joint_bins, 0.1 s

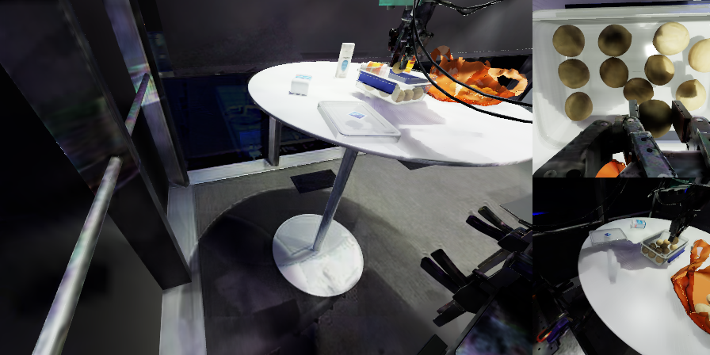R joints -11 47 -15 -66 12 109 78, 704 -259 89, -2 -1 -100, 98 -22 -2, 35. Camera 300 522 226, 63 -44 -64, -54 -84 4

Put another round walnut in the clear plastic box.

128 128 128 127 128 130 128 0
